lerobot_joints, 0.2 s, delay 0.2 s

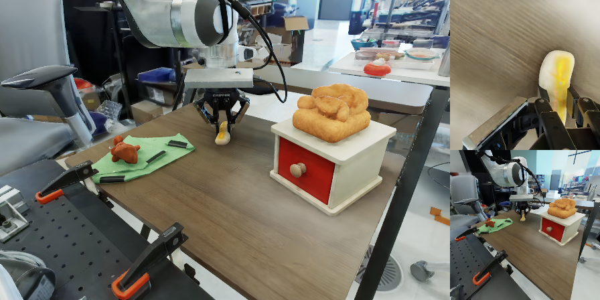R joints -5 49 13 -97 -18 145 -21, 657 86 13, 0 0 -100, -63 78 0, 24. Camera 233 -353 325, 60 62 -51, 69 -72 -5
{"j1.pos": -4.9, "j2.pos": 48.9, "j3.pos": 12.7, "j4.pos": -97.3, "j5.pos": -18.0, "j6.pos": 144.7, "j7.pos": -20.6, "grip.pos": 27}

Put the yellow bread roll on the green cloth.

{"j1.pos": -5.9, "j2.pos": 43.9, "j3.pos": 14.0, "j4.pos": -100.0, "j5.pos": -17.0, "j6.pos": 142.2, "j7.pos": -21.2, "grip.pos": 0}
